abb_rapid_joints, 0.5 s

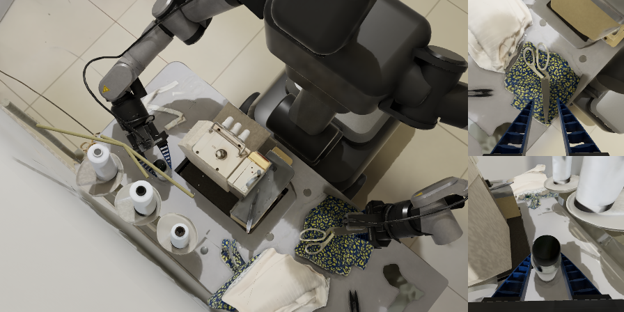R joints -30 -43 17 -48 68 -69 -14, 429 -214 71, 28 80 -53, 94 -33 1, 45. L joints 40 75 9 -131 -105 -44 -59, 206 325 115, 29 -31 -90, -73 -68 0, 39. Camera 533 153 1410, -20 -17 -97, -64 77 0
T_ROB_R: MoveAbsJ [-29.6,-42.9,16.8,-48.4,67.8,-69.3,-14.3], vmax, fine, tool0;
T_ROB_R: g_MoveTo 45.1;
T_ROB_L: MoveAbsJ [40.0,75.2,9.0,-130.7,-104.7,-44.3,-59.2], vmax, fine, tool0;
T_ROB_L: g_MoveTo 39.3;

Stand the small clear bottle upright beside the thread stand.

T_ROB_R: MoveAbsJ [-27.6,-46.1,16.0,-53.1,67.0,-70.1,-11.5], vmax, fine, tool0;
T_ROB_R: g_MoveTo 33.6;
T_ROB_L: g_MoveTo 40.3;
